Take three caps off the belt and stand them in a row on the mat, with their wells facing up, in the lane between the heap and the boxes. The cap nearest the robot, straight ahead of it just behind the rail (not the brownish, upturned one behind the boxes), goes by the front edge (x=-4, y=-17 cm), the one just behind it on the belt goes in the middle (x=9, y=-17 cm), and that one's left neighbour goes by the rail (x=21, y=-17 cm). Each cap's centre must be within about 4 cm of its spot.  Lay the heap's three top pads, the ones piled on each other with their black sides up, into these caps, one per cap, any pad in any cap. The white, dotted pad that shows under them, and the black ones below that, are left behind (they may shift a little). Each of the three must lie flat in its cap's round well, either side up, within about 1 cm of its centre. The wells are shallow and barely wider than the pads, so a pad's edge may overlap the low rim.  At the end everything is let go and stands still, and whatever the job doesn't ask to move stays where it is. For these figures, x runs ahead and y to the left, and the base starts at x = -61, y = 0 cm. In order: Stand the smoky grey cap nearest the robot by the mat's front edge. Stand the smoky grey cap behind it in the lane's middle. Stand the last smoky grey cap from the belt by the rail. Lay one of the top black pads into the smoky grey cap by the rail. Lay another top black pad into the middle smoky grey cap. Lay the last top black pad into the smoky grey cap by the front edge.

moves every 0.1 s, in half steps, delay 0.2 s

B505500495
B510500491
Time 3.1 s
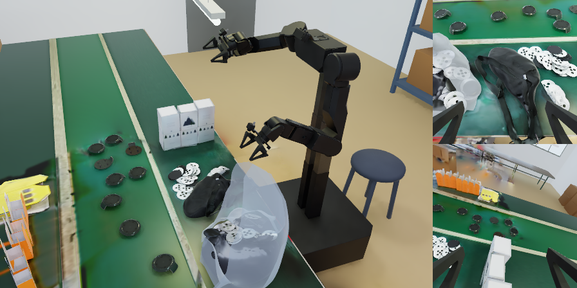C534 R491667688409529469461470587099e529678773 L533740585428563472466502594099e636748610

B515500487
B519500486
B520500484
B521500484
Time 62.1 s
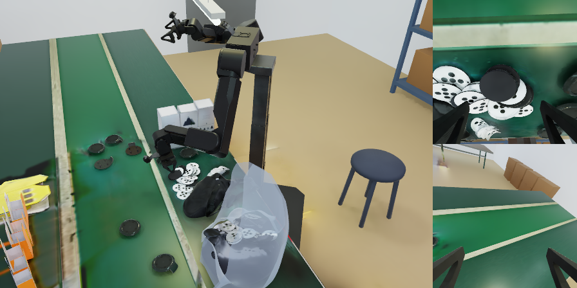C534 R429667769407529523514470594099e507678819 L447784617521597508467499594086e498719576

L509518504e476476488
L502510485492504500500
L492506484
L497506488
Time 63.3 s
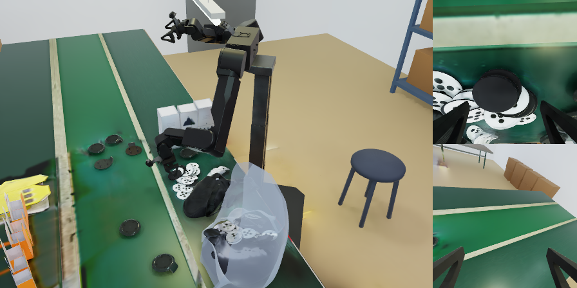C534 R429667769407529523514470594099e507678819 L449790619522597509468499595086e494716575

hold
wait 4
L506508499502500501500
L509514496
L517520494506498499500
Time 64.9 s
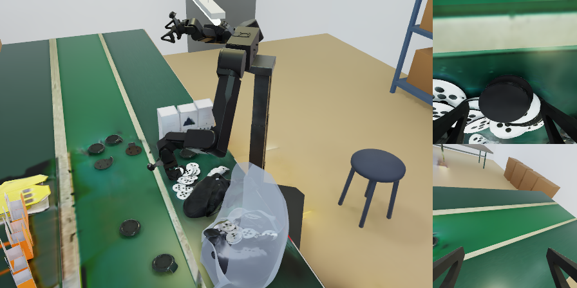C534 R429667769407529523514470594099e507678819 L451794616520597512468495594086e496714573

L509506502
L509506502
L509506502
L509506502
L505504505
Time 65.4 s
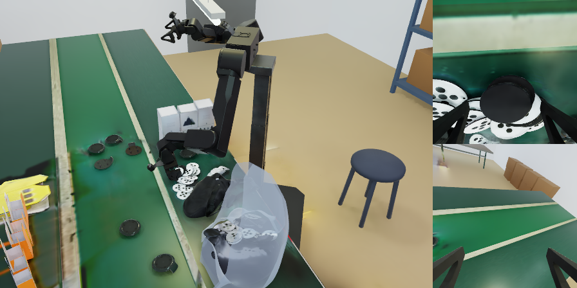C534 R429667769407529523514470594099e507678819 L451794616521597512467495594086e496714573

L503502505
L501500504
L500500502
hold
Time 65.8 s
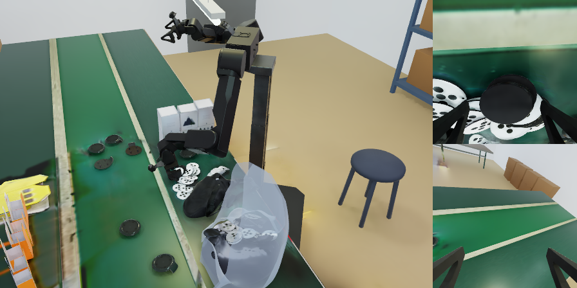C534 R429667769407529523514470594099e507678819 L452795616521597513467495594086e497715573

L500500500502500501495
L500500500502500501495
L501500498500500500491
L500498500500500500491
L498498500500500500491
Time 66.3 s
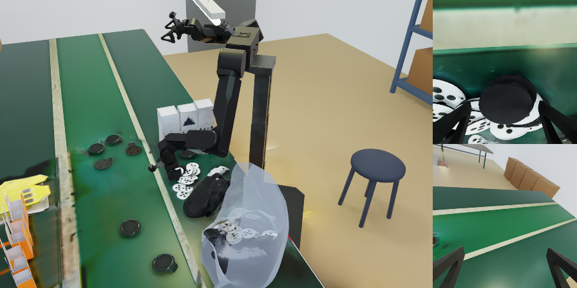C534 R429667769407529523514470594099e507678819 L452795617521597514467494594079e497715573

L498498500500500500491
L498498500500500500491
L498498500500500500491
L498500500500500500493
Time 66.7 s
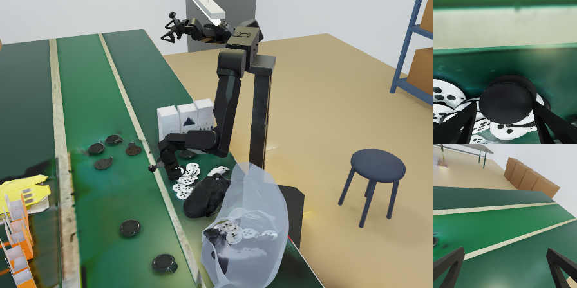C534 R429667769407529523514470594099e507678819 L452795617521597514467494594064e497715573

L498500500500500500495
L498498500
L498498499
L496490499500500500506
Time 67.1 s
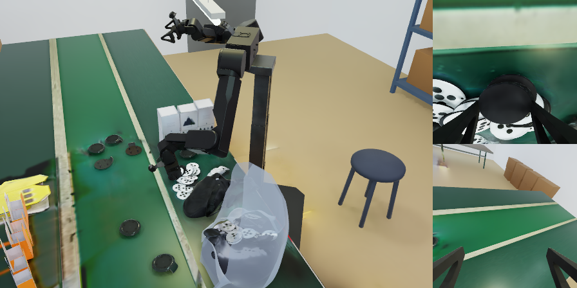C534 R429667769407529523514470594099e507678819 L452795617521597514467494594061e497715573

L495480497
L483460506497504505500
L476444519498506509500
L464452544496512516500
L470476561494514516500e457502519
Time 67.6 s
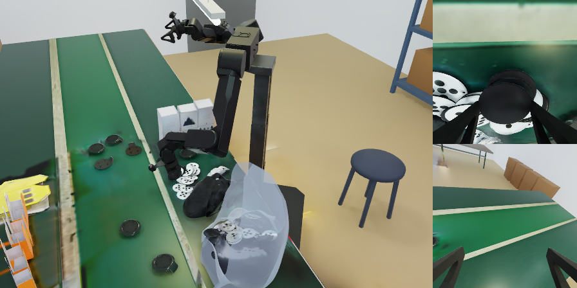C534 R429667769407529523514470594099e507678819 L450790618521597513466495594061e495714574

L481490579497516513500e454512530
L485494586499518513500
L482494583497516513500
L482494581497514513500
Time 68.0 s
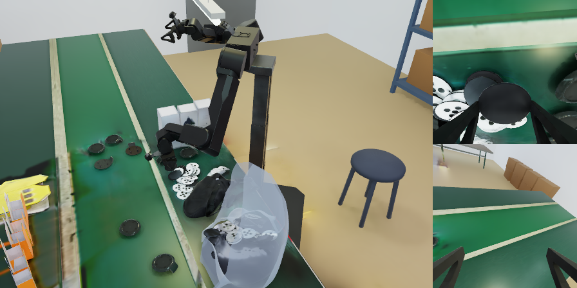C534 R429667769407529523514470594099e507678819 L445788628512599505473498596061e488715578

L478492582498514515500
L481494579499514513500
L491494554500512508500
L491496544498510507500
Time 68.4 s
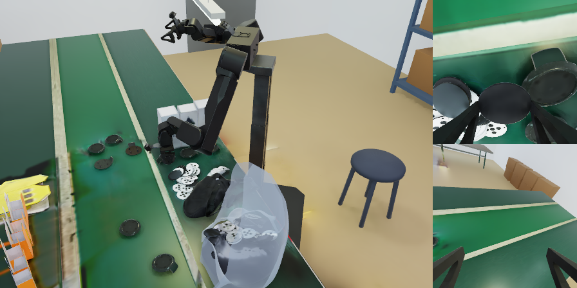C534 R429667769407529523514470594099e507678819 L441788641504600501481500598061e481720586

L489498538496508509500
L486496551498508509500
L492500533499506504500
L494510516
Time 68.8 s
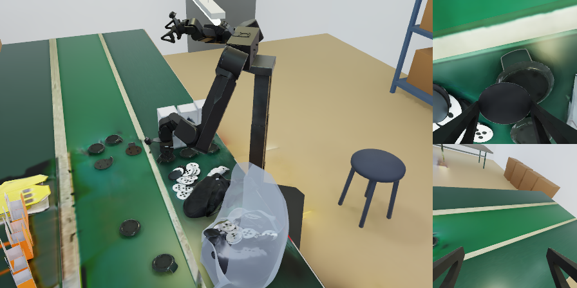C534 R429667769407529523514470594099e507678819 L439787650498600499486500599061e477722591

L495516505499502502500
L499518511
L501516512
L500516508499502502500
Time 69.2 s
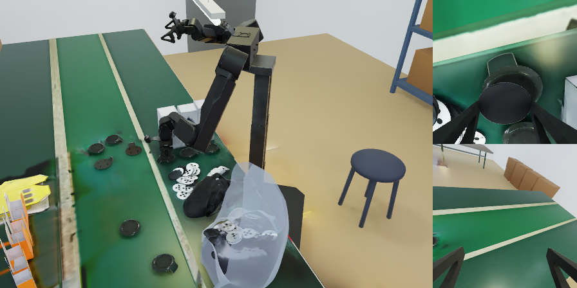C534 R429667769407529523514470594099e507678819 L437789652497600499487501599061e476723595

L500516506
L504516507
L505514505
L507510502
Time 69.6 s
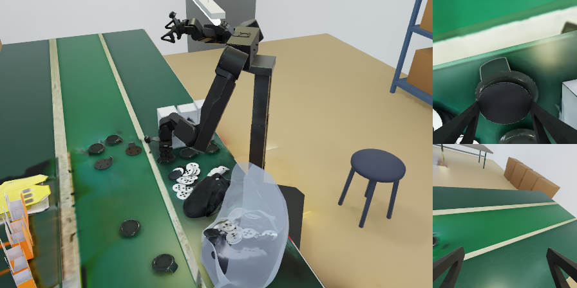C534 R429667769407529523514470594099e507678819 L436792654495600499487501599061e476725597

L508508500
L506506500
L508506500
L508504500
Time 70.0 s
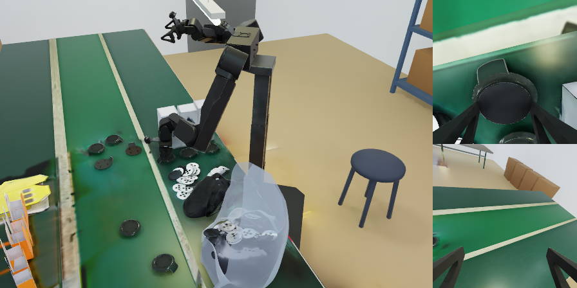C534 R429667769407529523514470594099e507678819 L436792654495600498488501599061e476725597

L509504502
L507504502
L504502501
hold
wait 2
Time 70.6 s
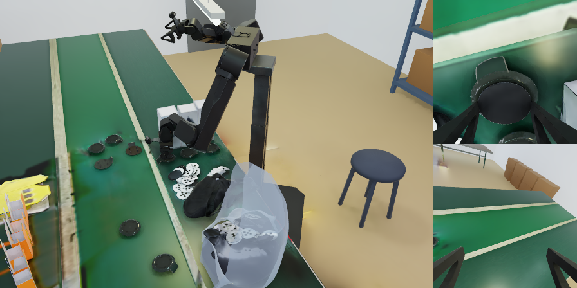C534 R429667769407529523514470594099e507678819 L437793654496600499488501599061e476726598

L502500500498502500514
L500500500498500500512
L500498500500500500508
hold
hold
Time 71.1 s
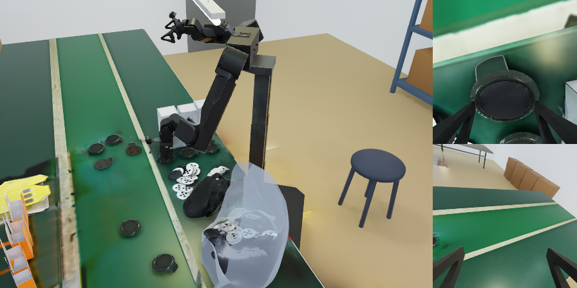C534 R429667769407529523514470594099e507678819 L437793654496600498489502599072e476726598

hold
L498484500500500500507
L500468500500500500507
L503452487502500500510
L500442469504498501507
L506462443505492497500
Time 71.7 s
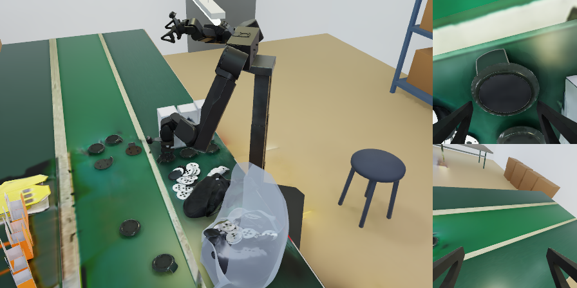C534 R429667769407529523514470594099e507678819 L439790654498600498488502599080e476724595

L517482436506490492500
L529498427506488490500
L532500424506488490500
L524494424506488492500
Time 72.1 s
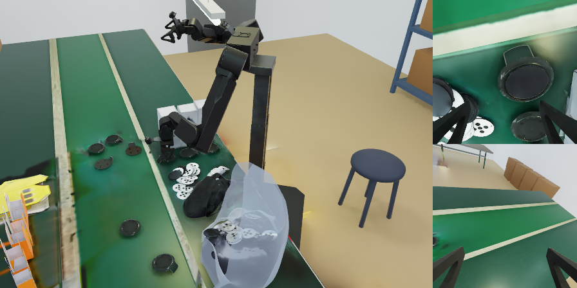C534 R429667769407529523514470594099e507678819 L443786643504600502482499598084e481719586

L524494424506488490500
L522494424504488491500
L522494426504488493500
L512496449503492495500
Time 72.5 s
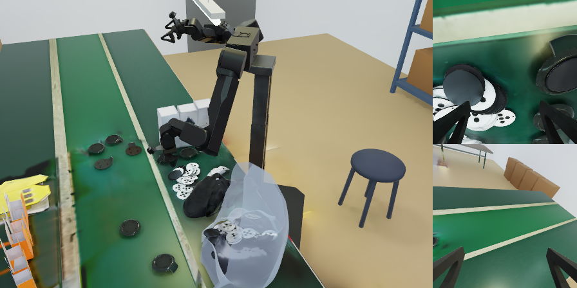C534 R429667769407529523514470594099e507678819 L448786629511599508474495596084e490715577

L512496451501494496500
L512498458503494495500
L514500443499492494500
L508500457499492496500
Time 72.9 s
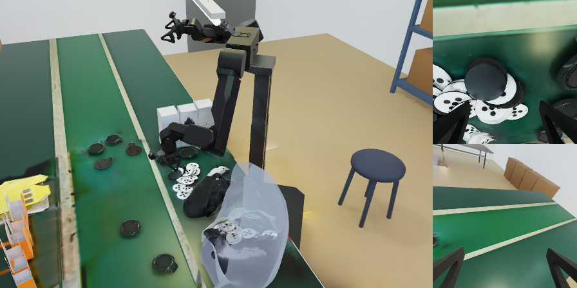C534 R429667769407529523514470594099e507678819 L452786622514598512470493595084e495712572

L502508477
L503518489
L506522492
L508522498
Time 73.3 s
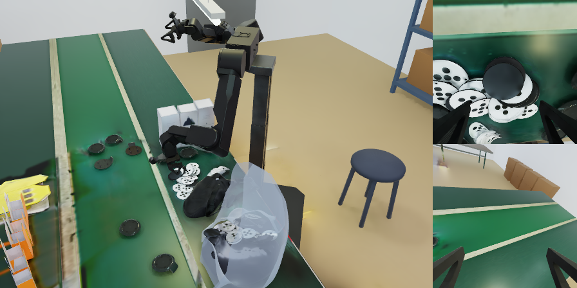C534 R429667769407529523514470594099e507678819 L452787617515598512467493594084e498710570

L509520502
L509520502
L508520500
L508518500
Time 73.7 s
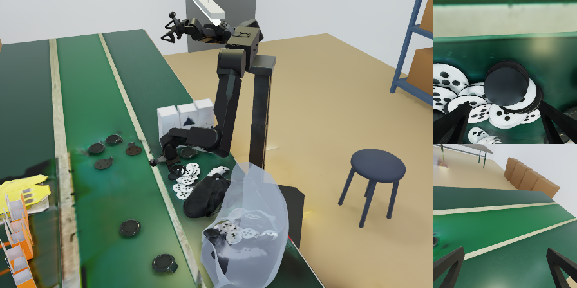C534 R429667769407529523514470594099e507678819 L453789617515598513467493594084e498711570

L506512499
L506508499
L506506499
L506506499
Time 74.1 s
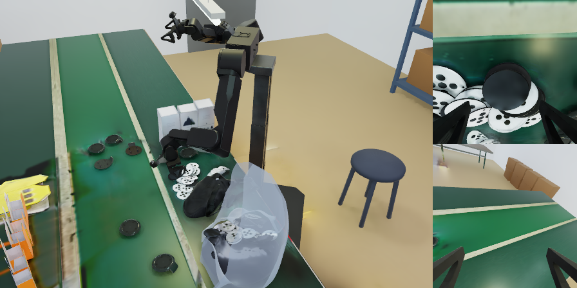C534 R429667769407529523514470594099e507678819 L453791617515598513466493594084e499712571

L506506499
L504506499
hold
hold
hold
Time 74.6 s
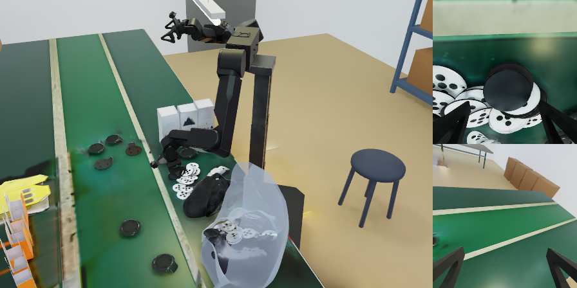C534 R429667769407529523514470594099e507678819 L454792617516598513466493594084e499713571

hold
L503506503498502500500
L505510505
L506512509498500500500
L504512507
L506512507496500501500
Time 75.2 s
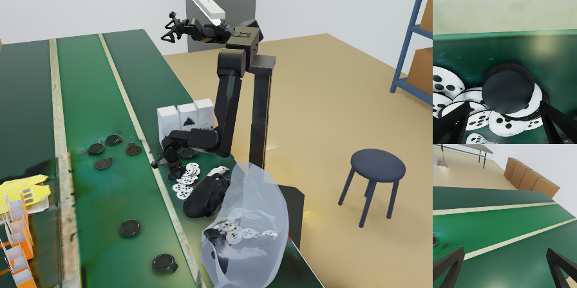C534 R429667769407529523514470594099e507678819 L454793618515598511467494594084e499714572

L505510503
L503504503
hold
hold
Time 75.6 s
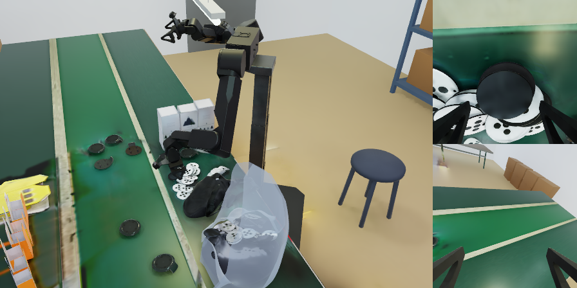C534 R429667769407529523514470594099e507678819 L455795619514598510467495594084e499715573

hold
L498498499500500500495
L498498500500500500495
L498498500500500500491
L498498500500500500491
L498498500500500500491
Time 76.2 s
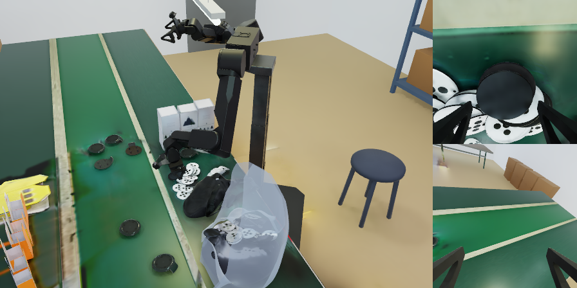C534 R429667769407529523514470594099e507678819 L455795619515598510467496594077e499715573

L498498500500500500491
L498498500500500500491
L498498500500500500491
L498498499500500500495
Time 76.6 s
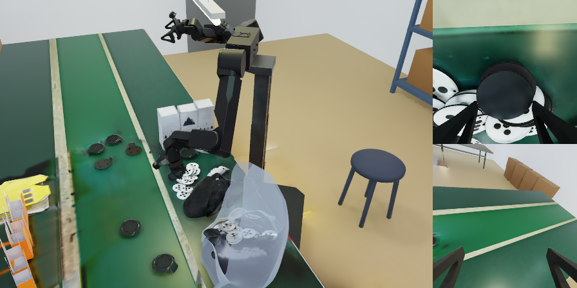C534 R429667769407529523514470594099e507678819 L455795619515598510467496594062e499715573

hold
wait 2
L495488497500500502495
L493480498500500502506
L494460510500504502500
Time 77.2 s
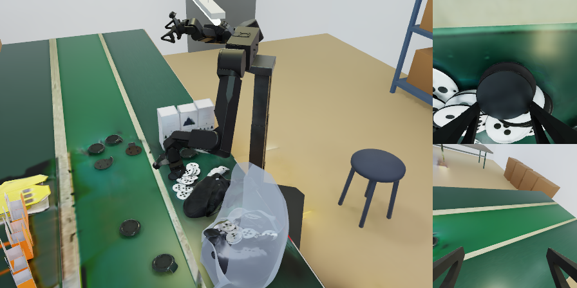C534 R429667769407529523514470594099e507678819 L455795619515598510467496594059e499715573

L493442520499508504500
L496452549501514510500
L509472568501518512500
L525488580502520510500
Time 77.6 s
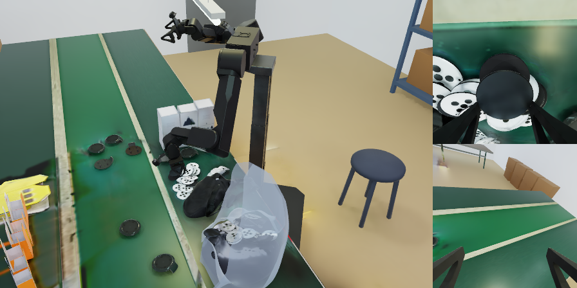C534 R429667769407529523514470594099e507678819 L455789621513599507469498595059e497714573

L525492591506520507500
L523490589506520507500
L519488584502518510500
L524490585504518509500
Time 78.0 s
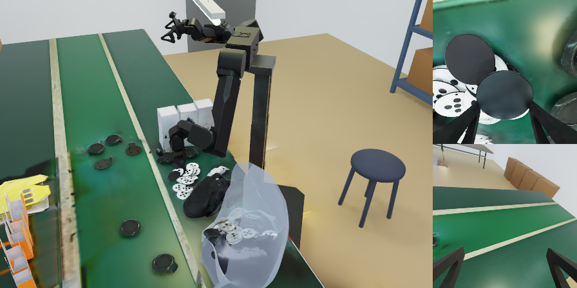C534 R429667769407529523514470594099e507678819 L459788633509600504480498598059e494718577

L525490589506520507500
L523490583504518507500
L521488583504518507500e478532551
L517490558505512503500
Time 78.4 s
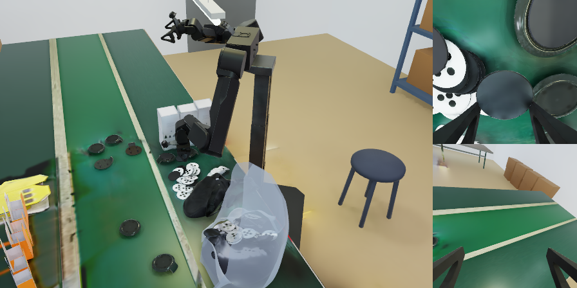C534 R429667769407529523514470594099e507678819 L462788647504600501491499600059e489723584

L520494553505510503500
L513492544501510504500
L514492554503512505500
L509490543505508505500
